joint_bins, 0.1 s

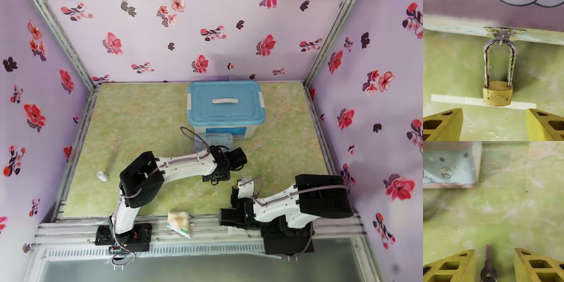R joints 85 83 20 -21 60 83, 162 -148 32, 86 -2 -51, -1 -100 1, 28. L joints -65 116 88 -55 -15 -68, 211 -42 49, 27 3 -96, 7 -100 -1, 49. Camera -149 1 935, 51 -4 -86, -5 -100 2

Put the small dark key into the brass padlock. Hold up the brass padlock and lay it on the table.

128 128 128 128 128 128 75 128 128 128 128 128 128 134
